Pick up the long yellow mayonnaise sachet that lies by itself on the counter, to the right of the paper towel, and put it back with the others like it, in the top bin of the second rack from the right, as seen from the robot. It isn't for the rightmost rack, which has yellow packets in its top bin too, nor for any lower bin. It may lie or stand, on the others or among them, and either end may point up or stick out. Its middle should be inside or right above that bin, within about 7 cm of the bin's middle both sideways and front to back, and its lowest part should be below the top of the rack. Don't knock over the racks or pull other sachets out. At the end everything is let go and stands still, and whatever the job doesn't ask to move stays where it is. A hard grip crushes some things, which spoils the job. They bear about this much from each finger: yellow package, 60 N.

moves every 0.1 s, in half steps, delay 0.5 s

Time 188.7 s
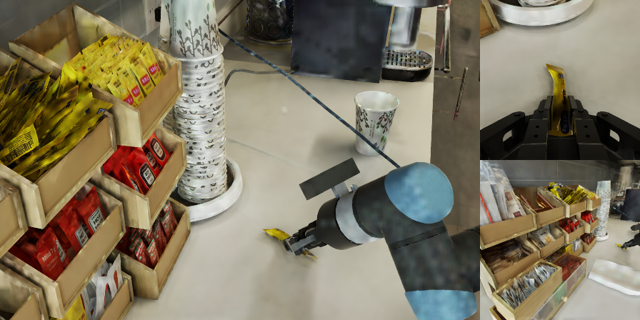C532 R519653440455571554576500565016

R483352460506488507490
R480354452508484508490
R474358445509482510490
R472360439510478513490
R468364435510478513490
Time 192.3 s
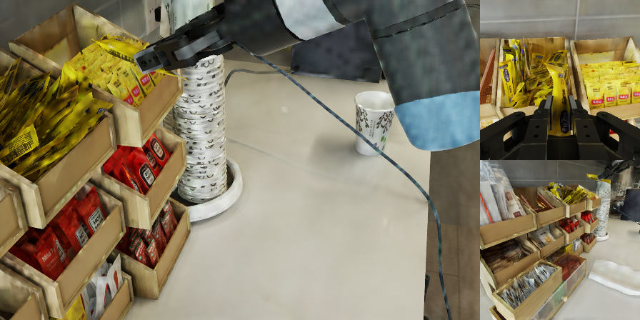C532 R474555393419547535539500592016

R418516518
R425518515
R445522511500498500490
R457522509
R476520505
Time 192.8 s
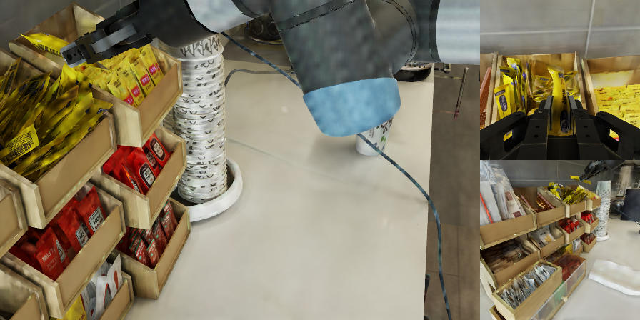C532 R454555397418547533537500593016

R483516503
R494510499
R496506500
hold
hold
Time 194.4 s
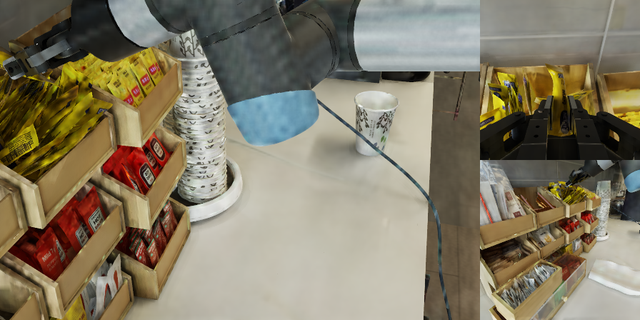C532 R439560400417546531535500594016

R518480493
R552468482500500500508
R577460471500500500508
R607464462500500500536
R613470458500500500529
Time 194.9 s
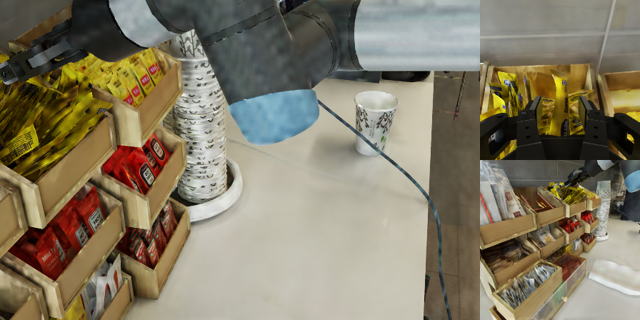C532 R439560400417547531535500594040

R606482464502500501536
R591486468501500503524
R562492479501500503511
R544492485
R520492494
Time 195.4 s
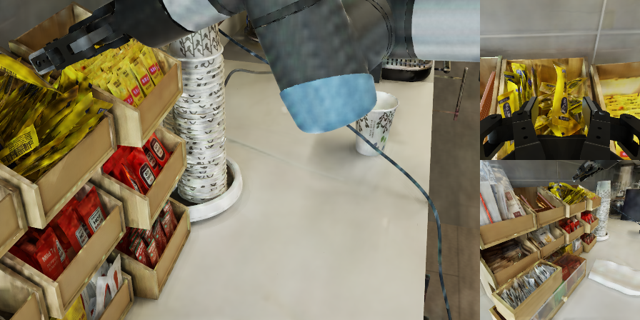C532 R453555395417548531535500594055

R511494496
R503496499
R503496499
R503496499
R503494499
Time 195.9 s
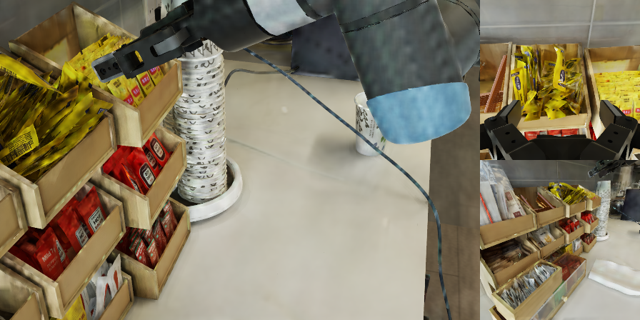C532 R468553390417547531535500594085

R503496499
hold
hold
hold
hold
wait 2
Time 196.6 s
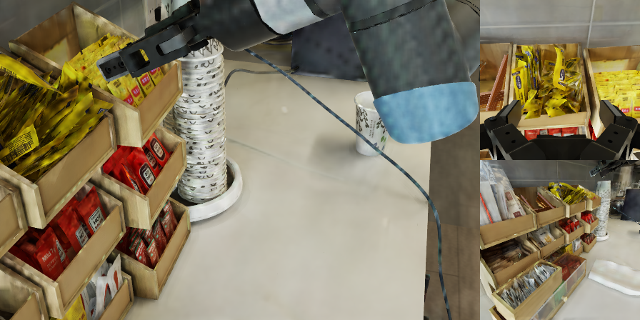C532 R469553389417547531535500594085

hold
hold
hold
hold
hold
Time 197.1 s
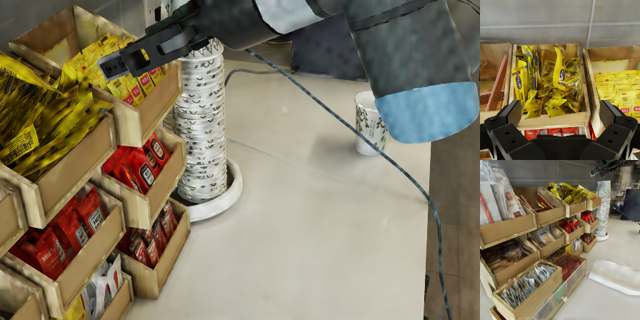C532 R469553389417547531535500594085

hold
hold
hold
hold
hold
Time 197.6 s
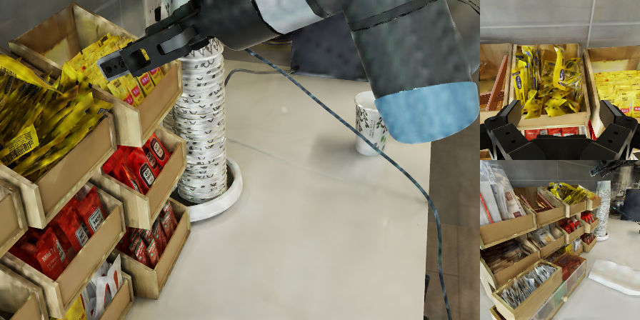C532 R469553389417547531535500594085

done
